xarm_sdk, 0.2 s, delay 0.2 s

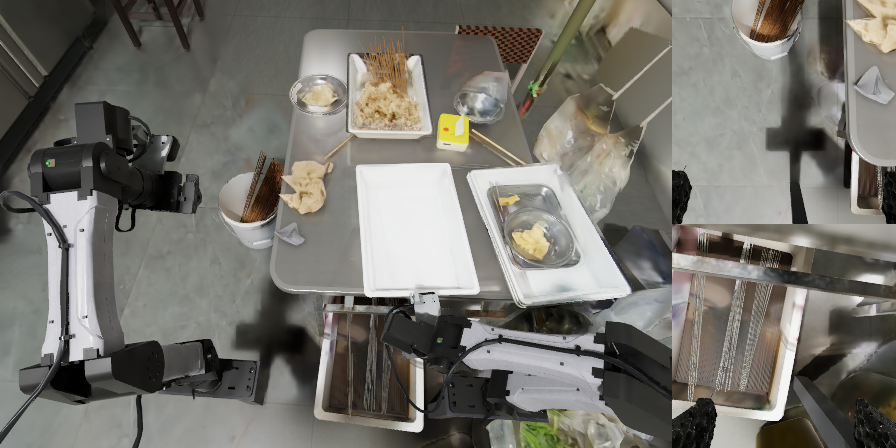R 123 -161 30, 40 -7 -92, 12 -98 13, 69. L 272 355 317, 46 0 -89, -1 -100 0, 94. Camera -89 24 865, 51 4 -86, 7 -100 0
right.set_servo_cartesian([123.0, -160.8, 30.5, 171.9, -22.4, 10.0])
right.set_gripper_position(622)
left.set_servo_cartesian([271.8, 354.7, 316.9, -179.8, -27.5, -0.5])
left.set_gripper_position(850)

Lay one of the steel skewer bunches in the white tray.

right.set_servo_cartesian([98.5, -94.3, -77.5, 176.2, -27.5, 3.7])
right.set_gripper_position(611)
